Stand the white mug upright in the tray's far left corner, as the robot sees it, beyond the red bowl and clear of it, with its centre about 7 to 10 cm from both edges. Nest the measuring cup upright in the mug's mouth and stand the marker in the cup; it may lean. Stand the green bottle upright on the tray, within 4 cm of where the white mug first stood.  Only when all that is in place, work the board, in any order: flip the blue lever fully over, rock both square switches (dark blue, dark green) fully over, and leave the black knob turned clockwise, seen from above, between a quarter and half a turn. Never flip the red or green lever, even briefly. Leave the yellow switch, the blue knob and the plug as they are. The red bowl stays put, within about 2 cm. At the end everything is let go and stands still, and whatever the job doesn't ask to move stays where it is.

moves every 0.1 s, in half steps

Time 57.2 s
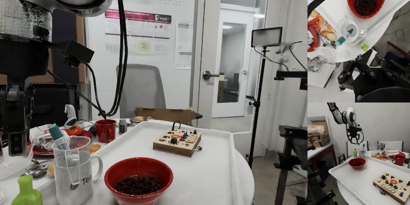C511 R448535322493600496550500413052e560418337

R494530505508488491500
R497526505508490491500
R500526506508490491500
R500526506509490492500
R500526506507490493500
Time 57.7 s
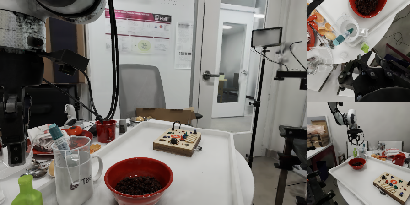C511 R448539322497600497553499415052e558423337

R500526506507490493500
R501520507507492493500
R501514507507494493500
R501508507509494495500
R501506507507494496500
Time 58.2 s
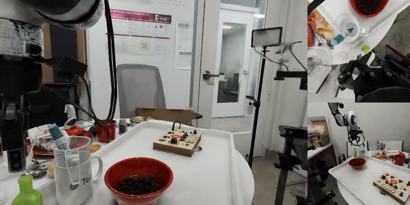C511 R447542322498600497554498416052e557426336

R502504506507494496500
R504506507507494496500
R502504506507496496500
R502504506506496498500
R501502504
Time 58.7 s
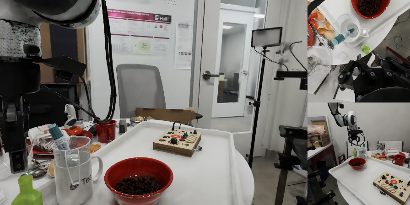C511 R448542322500600500557500418052e556426335

hold
hold
hold
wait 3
R503512497
R505524493
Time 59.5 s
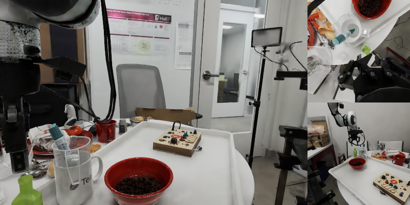C511 R448543323501600500557500418052e556427335

R506536492
R503542492
R499534493
R493530495
R490526498
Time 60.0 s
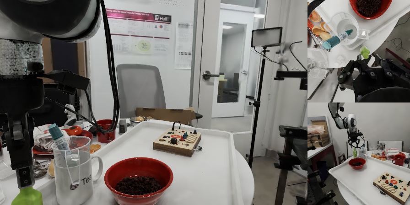C511 R450549322503600500557499418052e555430335

R489524499500502506500
R487520498500502506500
R489518496
R489518496
R489520496
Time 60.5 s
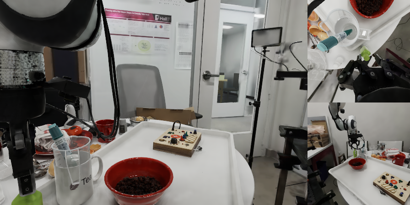C511 R450552322503600500557499418052e555431335

R489520496
R487516498
R487510498
R487506498
R489502496
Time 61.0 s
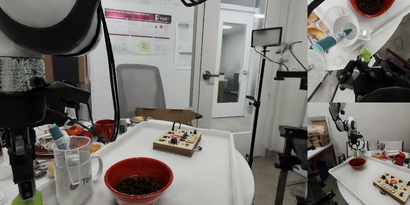C511 R450554322503600500557499418052e554433335

R489502496500502506460
R492502497500502503460
R496504498500502503460
R497502500501502501460
R500502500500502500469
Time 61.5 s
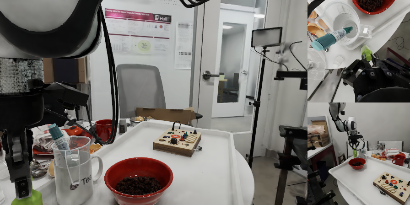C511 R448554322500600500557500418022e554433335

R501500501500502500478
R503500500500502500480
R503500500500502500480
R503500500500500500480
hold
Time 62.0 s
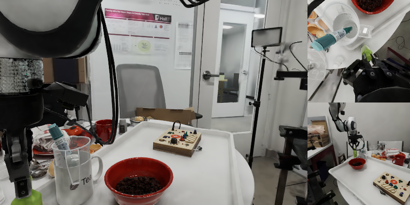C511 R448554322500600500556500417019e554433334

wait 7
R503480500
R504458502
R506430500
R508402501
R513386499
R520378498
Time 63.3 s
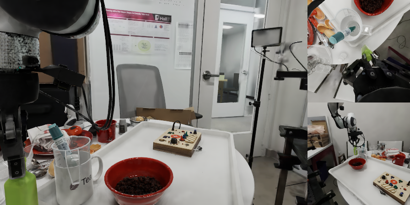C511 R446546322497600501557503418019e555428334

R526378496496500493490
R529382493496502493490
R529384493493502493490
R529384493493504493490
R530372498493512493490
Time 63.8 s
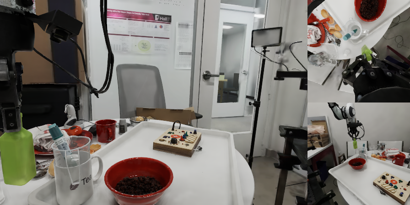C511 R446524323498600502556503417019e561417334

R531358502495518494490
R538350519495528494490
R546346534493534495490
R555376553493536495490
R561408566495534494490
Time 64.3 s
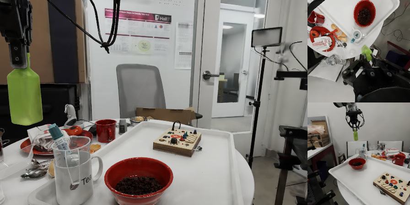C511 R449499330497600502540503409019e568406335

R564436572495534494490
R554462549495524494490
R554478549495522494490
R555486550495522494490
R558490563493526495490
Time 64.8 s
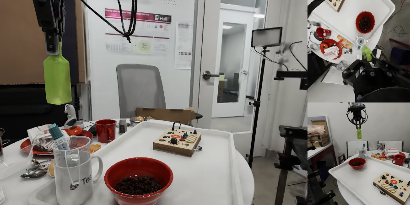C511 R455495342499600502527503404019e574400338

R547488547495520497490
R545494551494520500490
R545500551494520500490
R547508560494522500490
R538504543494516500490
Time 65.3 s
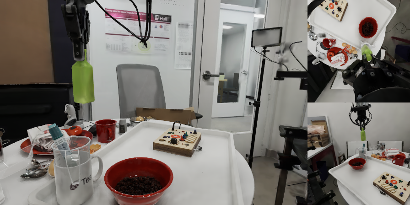C511 R463497357501600502512502401019e578397341

R538506546494518502490
R540506548494518502490
R546510558494520502490
R537504542496516501490
R538504546496518501490
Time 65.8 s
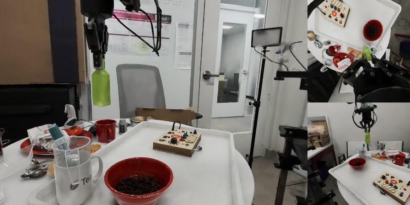C511 R470501370501600502502502400019e580396345

R537506548496518501490
R540508558494520502490
R533504543494516502490
R534508545494518502490
R534512547494520502490
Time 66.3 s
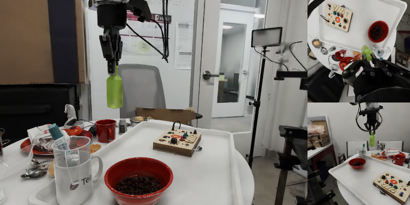C511 R475505382501600502492502400019e582395347

R536516553494522502490
R529510539496516501490
R526520538496518501490
R523530538494520502490
R524544545494522502490
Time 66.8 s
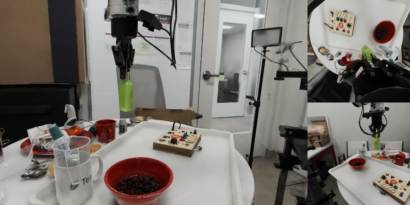C511 R482510394501600502479503402019e583396351

R516538534494516502490
R512550532494516502490
R508560527494518502490
R507572529494520502490
R503558519494516502490
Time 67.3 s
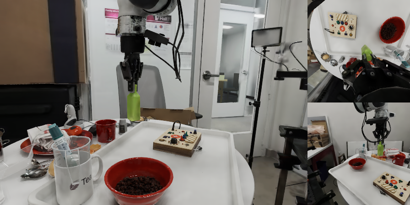C511 R486520402501600502470502405019e582399354

R499560514494516502490
R495558507494514502490
R493556504494514502490
R491552502496512501490
R491542502496510501490
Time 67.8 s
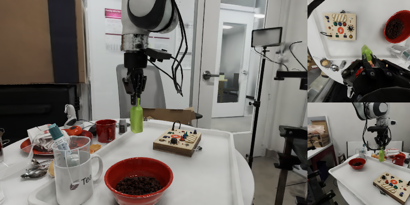C511 R489532405501600502462502407019e578404357

R487534501496508501490
R486526499497508503490
R483520499496506504490
R483518496497506503490
R483518496496506501490
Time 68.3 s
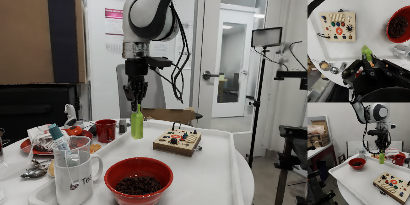C511 R489538405501600502459502409019e576406358

R483518496496506501490
R483518496496504501490
R482514497
R482508497
R482502497
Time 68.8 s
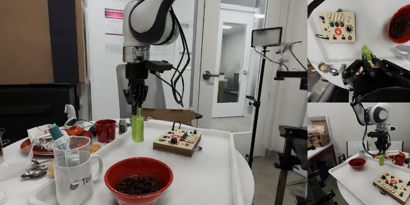C511 R490540405501600501458502409019e575408359

R482500497
R480498496
R483500496
R490502495
R496502496
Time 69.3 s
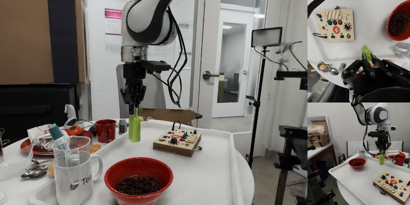C511 R487540405500600501457500410019e575409359

R502500496
R503498497
R503496497
R503498497
R503498497
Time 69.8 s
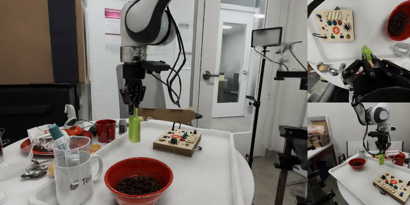C511 R487541405501600500457500410019e574409359

hold
hold
hold
hold
hold
R499508501506500513490
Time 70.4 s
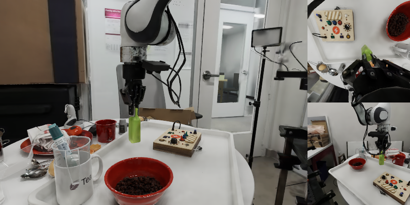C511 R487541405501600500457500410019e574409359

R493518504511500525490
R496534504512500529490
R504542502511502525490
R508532501507502517490
R507530502505502512490
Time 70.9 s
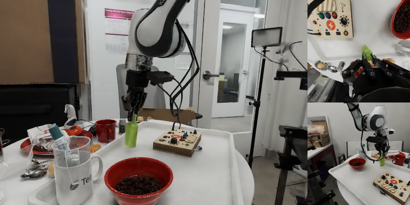C511 R486546405488599506457500410019e574410359

R504526504504500507490
R501524504
R501524504
R500518506
R500512506
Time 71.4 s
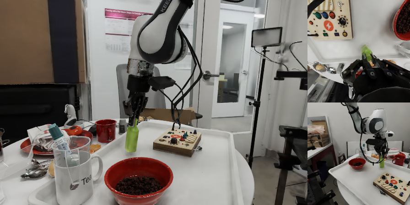C511 R486550405487599506457500410019e573411360

R498512507
R499514508
R499518508
R499522508
R499518508
